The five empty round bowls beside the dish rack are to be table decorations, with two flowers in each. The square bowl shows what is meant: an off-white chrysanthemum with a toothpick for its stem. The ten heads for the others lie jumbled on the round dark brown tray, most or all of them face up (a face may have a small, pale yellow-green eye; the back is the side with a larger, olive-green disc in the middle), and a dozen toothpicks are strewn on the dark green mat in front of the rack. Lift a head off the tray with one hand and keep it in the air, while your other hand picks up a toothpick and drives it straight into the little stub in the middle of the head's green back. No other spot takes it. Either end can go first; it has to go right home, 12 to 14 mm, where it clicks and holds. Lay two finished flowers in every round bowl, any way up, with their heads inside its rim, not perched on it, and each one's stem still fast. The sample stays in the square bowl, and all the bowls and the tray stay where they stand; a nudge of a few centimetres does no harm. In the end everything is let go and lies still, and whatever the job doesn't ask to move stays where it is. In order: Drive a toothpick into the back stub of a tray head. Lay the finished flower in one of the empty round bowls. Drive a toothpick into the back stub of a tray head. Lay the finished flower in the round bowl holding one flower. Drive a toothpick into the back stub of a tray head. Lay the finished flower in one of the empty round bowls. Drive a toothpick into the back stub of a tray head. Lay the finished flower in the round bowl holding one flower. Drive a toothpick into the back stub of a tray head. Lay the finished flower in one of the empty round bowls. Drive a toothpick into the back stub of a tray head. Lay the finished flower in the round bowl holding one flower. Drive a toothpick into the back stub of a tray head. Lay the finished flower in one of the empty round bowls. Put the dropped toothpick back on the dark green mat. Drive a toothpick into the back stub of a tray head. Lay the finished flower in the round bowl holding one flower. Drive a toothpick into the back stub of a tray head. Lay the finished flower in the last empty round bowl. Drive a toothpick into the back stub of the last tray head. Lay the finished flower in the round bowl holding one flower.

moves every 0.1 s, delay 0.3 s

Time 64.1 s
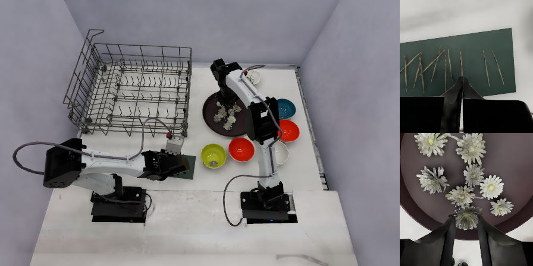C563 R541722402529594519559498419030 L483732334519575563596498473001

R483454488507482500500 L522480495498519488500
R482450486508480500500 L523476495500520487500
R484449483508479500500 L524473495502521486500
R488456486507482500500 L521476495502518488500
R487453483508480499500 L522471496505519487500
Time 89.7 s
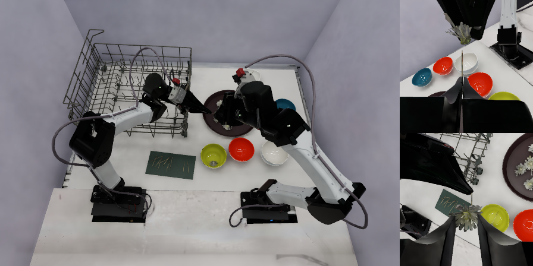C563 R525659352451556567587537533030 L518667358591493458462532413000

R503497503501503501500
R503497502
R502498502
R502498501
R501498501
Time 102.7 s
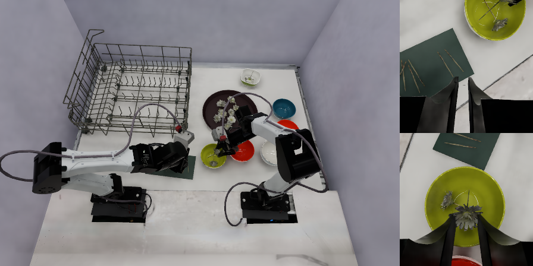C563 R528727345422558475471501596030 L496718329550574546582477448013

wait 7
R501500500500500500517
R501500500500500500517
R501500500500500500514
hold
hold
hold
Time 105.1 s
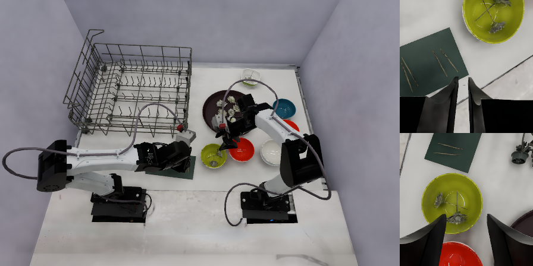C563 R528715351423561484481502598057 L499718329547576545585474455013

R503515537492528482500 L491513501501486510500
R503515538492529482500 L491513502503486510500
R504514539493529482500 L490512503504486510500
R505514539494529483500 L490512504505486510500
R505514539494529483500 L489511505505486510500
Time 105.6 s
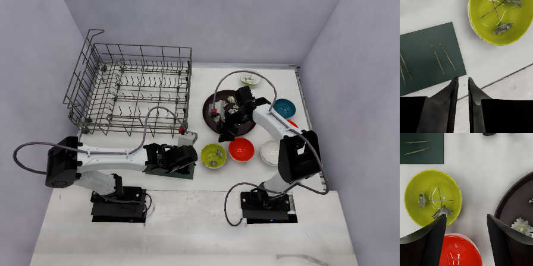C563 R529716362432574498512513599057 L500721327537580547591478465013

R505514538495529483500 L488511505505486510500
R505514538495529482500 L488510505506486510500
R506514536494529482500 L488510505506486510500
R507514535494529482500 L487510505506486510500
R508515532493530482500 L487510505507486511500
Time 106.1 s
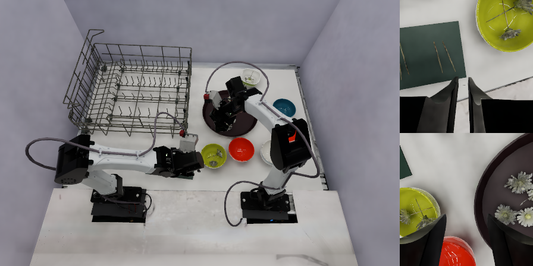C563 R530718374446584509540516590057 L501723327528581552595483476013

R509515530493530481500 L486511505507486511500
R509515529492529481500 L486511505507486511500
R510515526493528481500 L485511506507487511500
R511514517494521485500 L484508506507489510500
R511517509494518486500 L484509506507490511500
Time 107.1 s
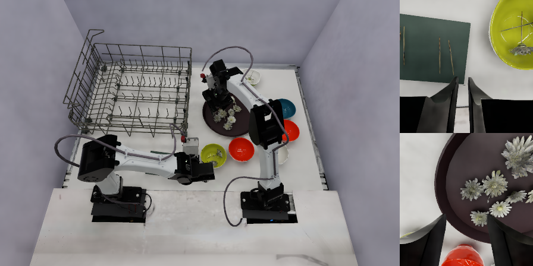C563 R530723397483597517585505553057 L502728327506579561600492500013

R504518502500503495500 L486511505506495509500
R504519503500503495500 L486512505506495510500
R504519503501503495500 L485510505506496510500
R504519502500502495500 L486507505506497509500
R504518501500502495500 L485504505506498509500
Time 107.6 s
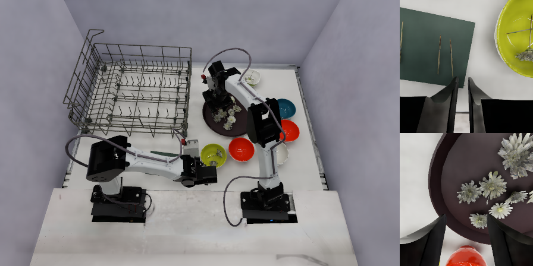C563 R531726397487598516587504549057 L502732327501578562600494507013

R504518500499502495500 L485502505506499509500
R504517500499502495500 L484502505506499509500
R504517500499502495500 L484502505505500509500
R504515499499501496500 L484502505505500509500
R503510499500501497500 L485502504504500509500
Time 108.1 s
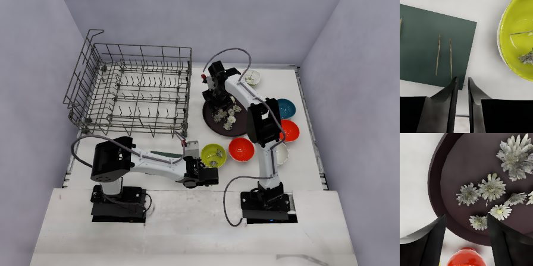C563 R531727398487598517588503548057 L503734327499578563599494510013

R502503500 L488502503503500507500
R500498502 L492500502502500504500
R500497502 L497499501
R500497501
R500497500
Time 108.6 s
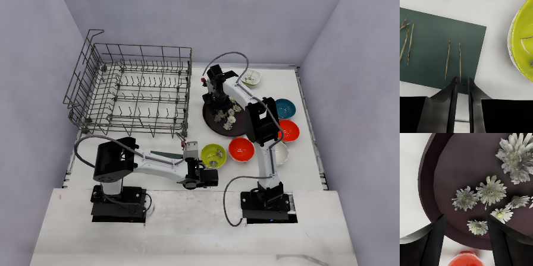C563 R532731397491598516588500547057 L499735328493575566600501510013

R500498500
R500498500
R500498500
R500498500
R500498500
R500498500
R500498500
R500498500
R500498500
R500498500
R500498500
hold
R500498500
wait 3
R501499500499508500500 L499501501
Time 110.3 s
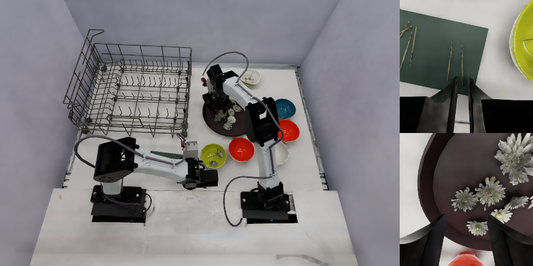C563 R532731397492598516588500547057 L499735328492574566600501510013

R500499500497516500500 L498503502
R500500500496523500500 L497505504
R500500500495527499500 L496506505
R501504501494529498500 L496506506
R503509500492530498500 L497505506
R504514499491531497500 L496506507
R506514498490531497500 L495506507
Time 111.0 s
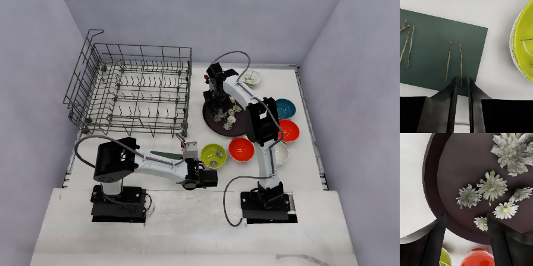C563 R531729397492598516594502534057 L499735328493574567600500510013

R506513499491532497500 L495506506
R506511499491532497500 L495506506
R506514498492529497500 L496506505
R506517498493526496500 L495507505
R506523498494519496500 L495507505
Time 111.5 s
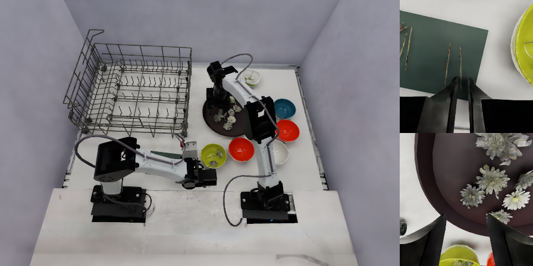C563 R530730397497599511600504499057 L499737329494574567600499510013

R506527499495513496500 L495507504499500503500
R506528499495509496500 L495506504499500503500
R507529500496506496500 L495506503499500503500
R507529499496505496500 L495506503499500503500
R507529499496504497500 L495507503499500504500
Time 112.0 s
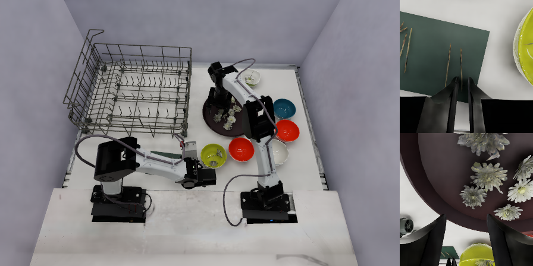C563 R530731397499600507597503476057 L499738330494574567600499510013

R507528499497503497500 L495507503499500504500
R507528499497503497500 L495507501499500503500
R507527499497503497500 L496507500
R506523500497502497500 L496507500
R506520500497502497500 L497506500
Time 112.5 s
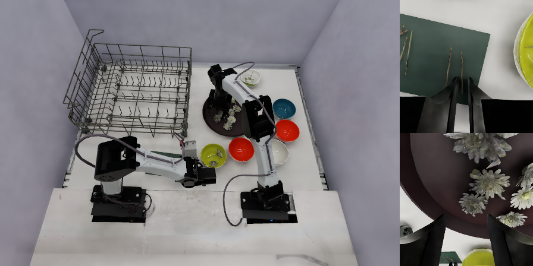C563 R530736397499600506596502474057 L498738331494574567599499510013

R506519499497502497500 L497506500
R507518498497502497500 L497505500
R507518498497502497500 L498504499
R507516498496502497500 L499502499
R505512498497502497500
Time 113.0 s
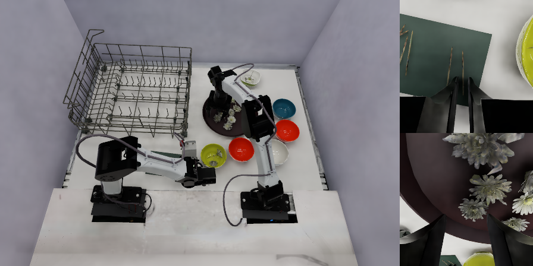C563 R530737397499600507596503473057 L498739331493574566600500510013

R502504499
R500500500500500500500 L500500500
hold
hold
hold
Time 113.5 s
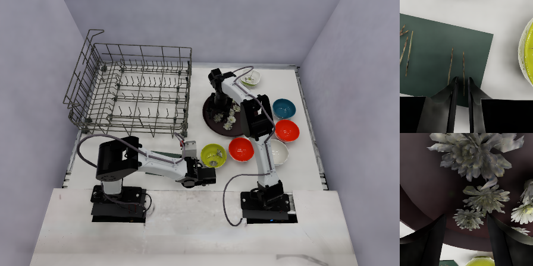C563 R531741397501600504596500472057 L498739331493575566600501510013

R500500500500500500494 L500500500500500500487
R500500500500500500494 L500500500500500500487
R500500500500500500488 L499500500500500500493
R499500500500500500488
R498500500500499501488
R498500500500499501488
R498500500500499501488
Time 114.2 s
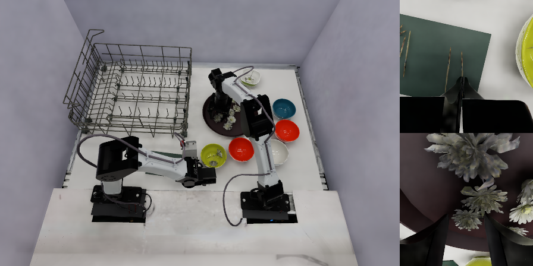C563 R532741397502600504596500471047 L498739331493575566600500510000

R498500500500499501488
R498500500500499501488
R497500500500500501488
R497500500500500501488
R497500500500499501494
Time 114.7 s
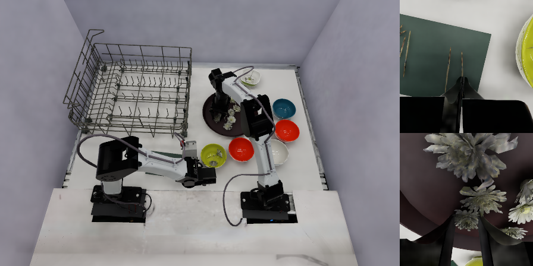C563 R532741397502600504596499472031 L498739331493575566600500510000

R498500500500500501494
R498482500501498501494 L498488500500505500500
R497463499502497501504 L498476500499509499500
R495449496503494501500 L499470499498515497500
R494437495506491502500 L505464500497519492500
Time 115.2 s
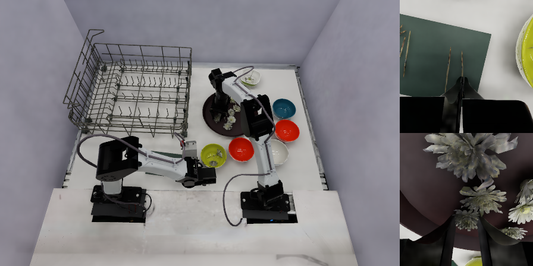C563 R532741397502600504596499472030 L498739331494575566600500509000

R495444492505491502500 L509470501498516491500
R492438488508487503500 L512474501497519489500
R490433487510484504500 L515477500496521488500
R492441490510486503500 L514481500497518489500
R491439487511484503500 L518475500497520486500
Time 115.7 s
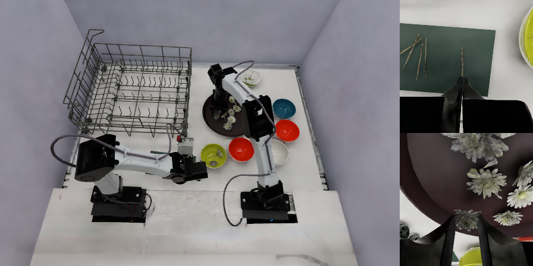C563 R531733396500600505597501477030 L494732331503578563600501494000

R492440484511482503500 L521473499497523484500
R495451486509486502500 L518478499498518486500
R495448482510484503500 L519473500500520485500
R496447479510483502500 L521471500502522484500
R497444475511480502500 L518468501506525483500
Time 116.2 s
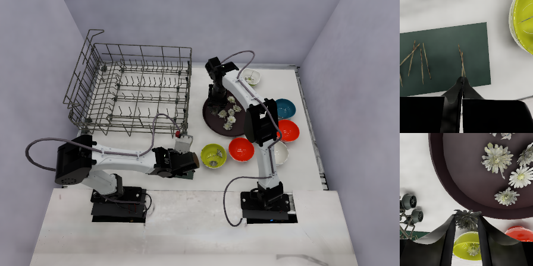C563 R527719394495599514600506494030 L492729330521582554596493474000

R495439474513478503500 L518464502510526481500
R497439471514477503500 L520460503514526480500
R498440470514477502500 L521459504517526480500
R500443469514478502500 L521458505519525480500
R500446470514478501500 L520456505520525479500
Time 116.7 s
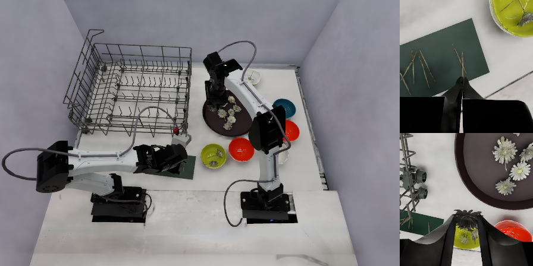C563 R524704389488596524599509515030 L491724330541578547586483452000

R503449468514478501500 L520455505520525479500
R504450468514478501500 L520453505520525479500
R505451466515478501500 L525448506520526478500
R505452466515478501500 L529444505519526477500
R507454465516478501500 L539436507517526474500
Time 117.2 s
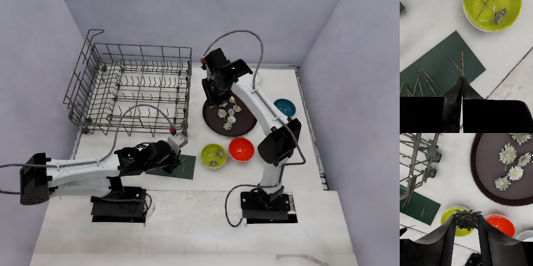C563 R522688381479592534592507537030 L491718330562565544569481430000

R508455466516479501500 L547429507515526471500
R507467474512484501500 L542437504512521475500
R507469477512486501500 L544431505511519475500
R505481484508490500500 L535435503511515478500
R505480481508489500500 L537430507511515476500
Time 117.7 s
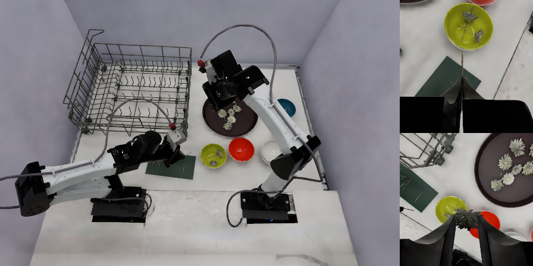C563 R523672370468584543579499561030 L496709334582548532545481413000

R505477481509489501500 L535432508511514476500
R508469474512486501500 L539426512513518474500
R508472477511489502500 L533433509513515477500
R510469473513487502500 L534425511515517475500
R512469471514485502500 L532423510517520474500
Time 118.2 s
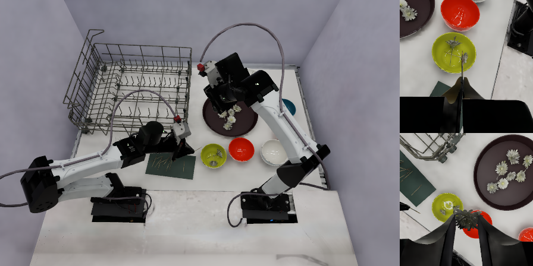C563 R524667365463581546571493570030 L505700336591536520529478407000

R509476477511488501500 L527431509516517477500
R510473474513486501500 L525431511518518476500
R511472473515485501500 L521434509520521476500
R514471468517483501500 L521431514523524475500
R513472469518482501500 L517435517526525476500
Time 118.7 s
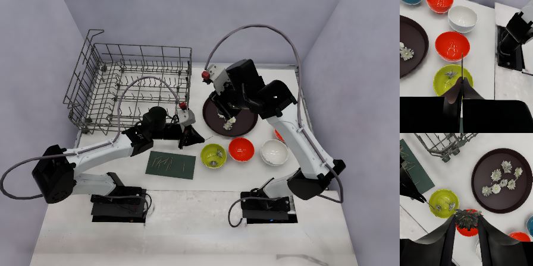C563 R527658357455574550561485578030 L514688342598519508512480403000

R511475474519481502500 L512439514529526477500
R502488486518480502500 L506447512531526479500
R494499497517480501500 L501455511531525481500
R490499503514484502500 L499463505526520485500
R488496508513487504500 L498468501523517487500
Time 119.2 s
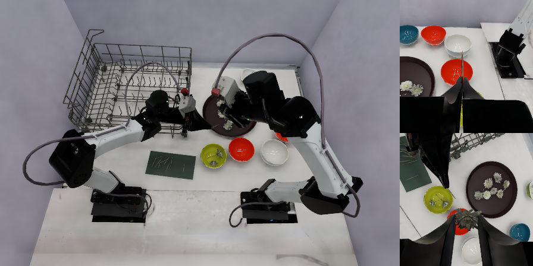C563 R531651347445565552546471584030 L520678351599502488488494401000

R489492509512490505500 L498471498520514489500
R491492508511491506500 L498473500519511490500
R492490506511492506500 L499477503517509491500
R493489505510493506500 L499479503515508492500
R493490504510493505500 L500479504514507493500
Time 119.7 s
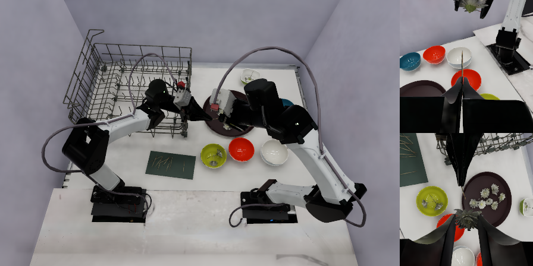C563 R528657348439563548531463588030 L519673355595495469470513406000

R493490504509493505500 L500480504514506493500
R494491504509494505500 L500480504513505493500
R496489502508496505500 L500481502512504494500
R497486501507497505500 L501483502510503494500
R499484499506498505500 L501482501508502495500
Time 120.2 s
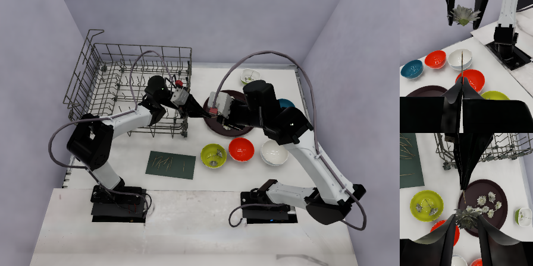C563 R526659350435560547525459588030 L518672356592495462464521409000

R499484499506498505500 L502482501507502495500
R500485499505498505500 L502483502507501495500
R500485499505499505500 L502483502506501496500
R500487499505499504500 L502485501505501497500
R500490499504499503500 L501490500503501498500
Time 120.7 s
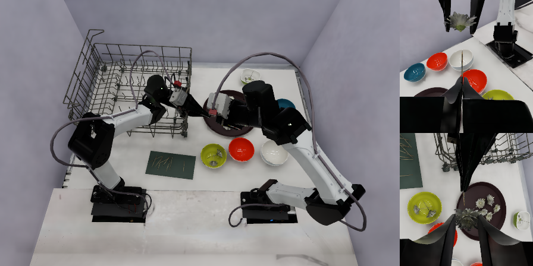C563 R525660351434559546523458588030 L518672357591495459462526411000

R499495500 L501496499
hold
R499502501
R500503501
R500503500
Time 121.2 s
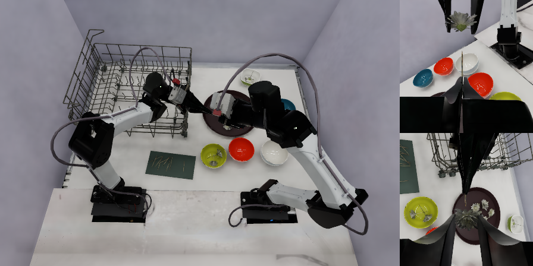C563 R526655350430553548524454585030 L519667357590494458462534414000

R500503500
R500503500
R500503500
R500503501
R500503501
R500502500
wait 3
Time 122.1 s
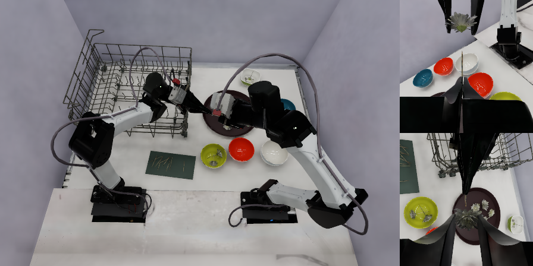C563 R525656350430553548524454586030 L519667357590494458462533414000

hold
R500500501495506503500
R500500502491512506500
R500500503487518509500
R501498503486522510500
R501495503486524512500
R501493503486525513500
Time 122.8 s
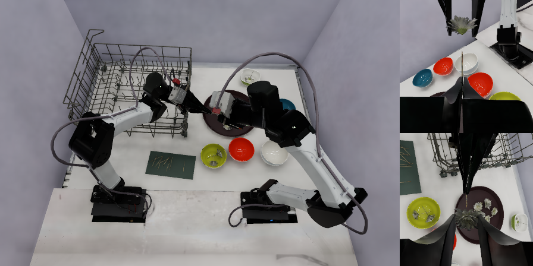C563 R525657351432554549528458586030 L519667357590494458462533414000

R502490504486526514500
R502488504486526514500
R501488504486526514500
R502491503486525513500
R502494502485525513500
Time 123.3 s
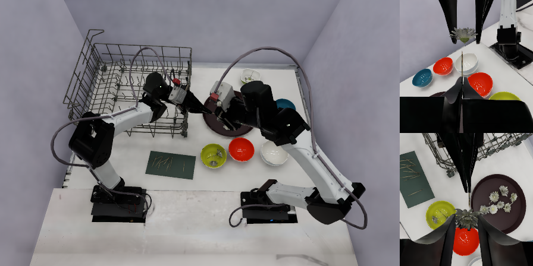C563 R525659352439557554553478582030 L519667357590494458462533414000

R503496502485525512500
R502496502485526513500
R502496502485526512500
R503495501489520510500
R503493500494514506500
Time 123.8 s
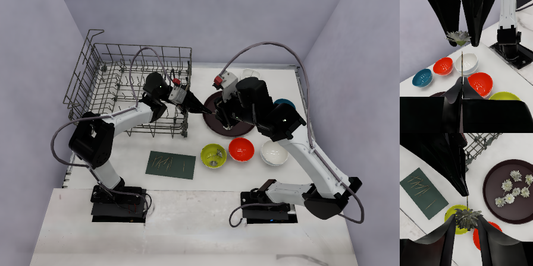C563 R524660353446560560574500567030 L519667357590494458462533414000

R504492499498508504500
R504491499500506502500
R504490499500504502500
R504491499501503501500
R503492499
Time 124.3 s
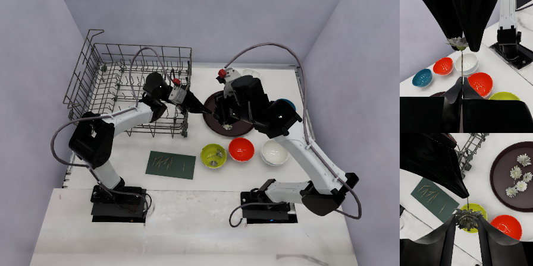C563 R524661354452563561584513553030 L519667357590494458462533414000

R503496500
R502499499
hold
hold
hold
